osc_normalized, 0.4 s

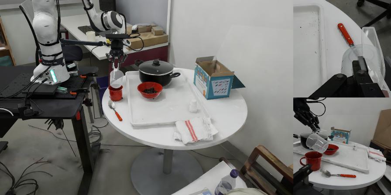R 362 -1 215, 2 -76 -65, -100 -4 2, 24. Camera 570 -1215 767, -2 85 -53, 100 3 1

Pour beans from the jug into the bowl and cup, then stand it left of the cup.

[0.007, 0.157, 0.003, 0.431, 0.074, 0.091, 0.99]
